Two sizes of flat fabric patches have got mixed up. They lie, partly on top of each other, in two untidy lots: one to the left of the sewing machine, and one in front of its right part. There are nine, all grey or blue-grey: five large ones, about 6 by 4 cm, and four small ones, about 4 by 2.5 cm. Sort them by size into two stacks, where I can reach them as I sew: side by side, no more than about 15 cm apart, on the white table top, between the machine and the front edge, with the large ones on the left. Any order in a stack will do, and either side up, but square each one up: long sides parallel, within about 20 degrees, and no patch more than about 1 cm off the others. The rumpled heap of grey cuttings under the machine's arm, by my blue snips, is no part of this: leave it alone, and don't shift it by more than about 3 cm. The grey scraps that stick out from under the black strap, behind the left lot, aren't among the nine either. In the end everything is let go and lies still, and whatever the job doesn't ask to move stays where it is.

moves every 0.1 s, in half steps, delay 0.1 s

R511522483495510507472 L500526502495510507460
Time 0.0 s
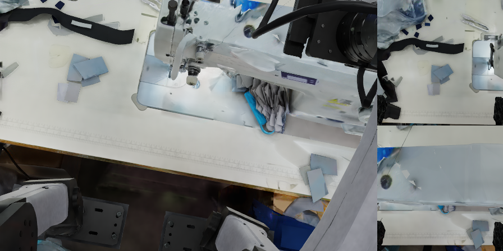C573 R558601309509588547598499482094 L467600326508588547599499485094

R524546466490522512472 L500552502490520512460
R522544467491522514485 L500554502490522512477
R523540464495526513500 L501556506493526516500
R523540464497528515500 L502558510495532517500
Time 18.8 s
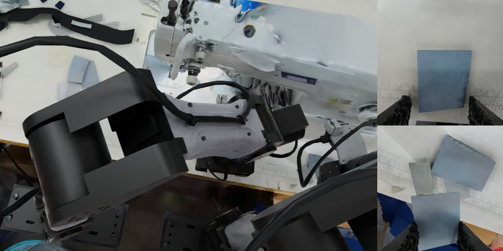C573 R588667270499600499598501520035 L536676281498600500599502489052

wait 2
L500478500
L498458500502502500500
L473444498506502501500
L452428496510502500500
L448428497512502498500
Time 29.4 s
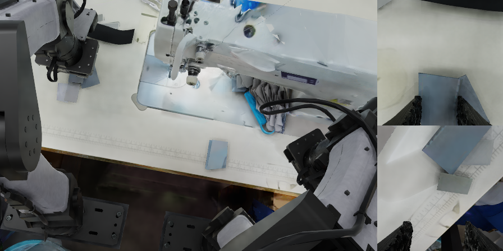C573 R574667276508600503547499412047 L466676329505599515598498483033

R537494500504514491500 L493448497499498506500
R533496501503512493500 L495442503
R531496502503512493500 L494438511505498505500
R529496502503510493500 L495436515509498504500
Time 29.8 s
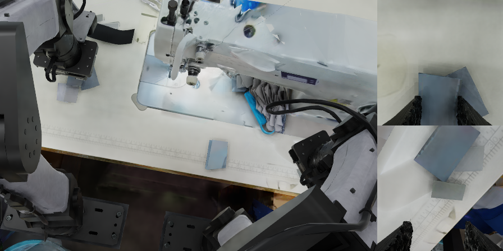C573 R576668276509600503542499409047 L465675326504599510599498483033

R529496502505510493500 L495438515509498504500
R529496502505510493500 L497438513509500504500
R525496503503510493500 L497444515509500504500
R519496502503506495500 L497450515509500504500
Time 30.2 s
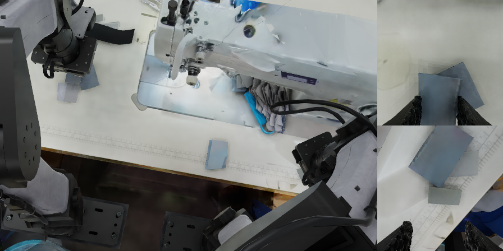C573 R578668276510599504539500408047 L465672326504599510599498483033

R517494503503506495500 L497454515509498504500
R517494503501504496500 L497456515509500504500
R516494501501504496500 L495456517511498504500
R515494501 L496456519511498504500
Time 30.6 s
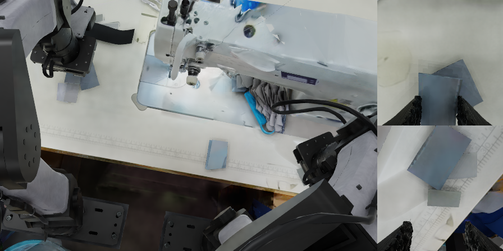C573 R579669276510599504537500407047 L465671326504599510599498483033

R513492503 L497462517509498502500
R511492504 L498478509
R509494504 L500494498
R506496501 L501502494
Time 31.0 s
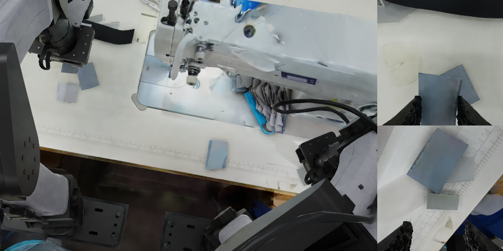C573 R580668276511599505537500407047 L464666329502599515599500483033

hold
hold
hold
hold
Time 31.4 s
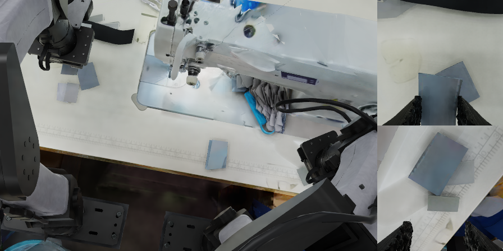C573 R580668276511599505536501407047 L464666328502599514599500483033

R500500498500500498506 L515502474499502504500
R500500498500500498506 L530502449495502507500
L533504436493504508500
L540508426493500508500
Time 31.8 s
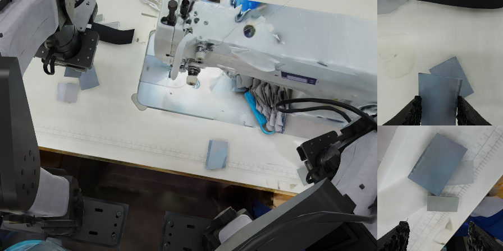C573 R581668276512599505536500407052 L467665325501599515598502482033

L543512422493496508500
L547514421493494508500
L547512421495494505500
L543512422496492503500
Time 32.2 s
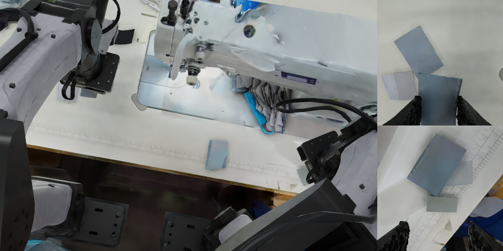C573 R581668276512599505536500407052 L476664315498599515598505480033

L536514427496492501500
L535514423496492499500
L535516421496492499500
R497502496 L528516427496494499500
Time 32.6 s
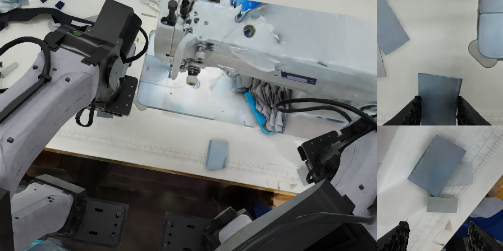C573 R581668276513599505536500407052 L484664305500599516598504480033

R497504496 L527516425496494499500
R498502498 L526516421496494499500
L532518418494494501500
L529518422494492501500
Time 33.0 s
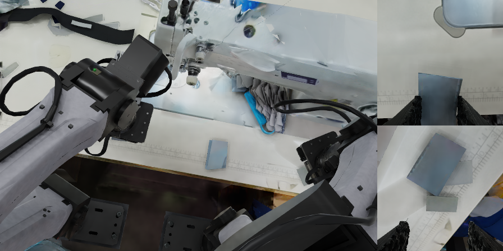C573 R581668276512599505536500407052 L492664294503598517597501477033

R505522495500506502500 L537518441496488503500
R511544492500512502500 L548518455500486502500
R509550492498512502500 L561518471502488502500
R505544497498508502500 L572516483502488500500
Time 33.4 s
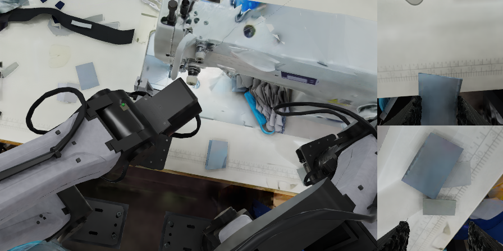C573 R581671275512599504534500406052 L500665284505599516597499475033

R509532504 L585508496505490493500
R509522504 L602500507507496486500
R504518501 L608500508505500485500
R502514500 L608504506503504487500
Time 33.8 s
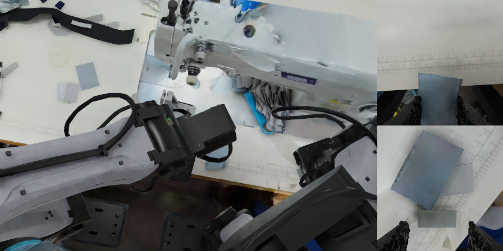C573 R582675275513599505532500405052 L511666280505599515597499476033

R500512498 L583504505504502489500
R500512498 L581508516500500492500
R497514496 L579510524
R497514496 L579512526498498498500
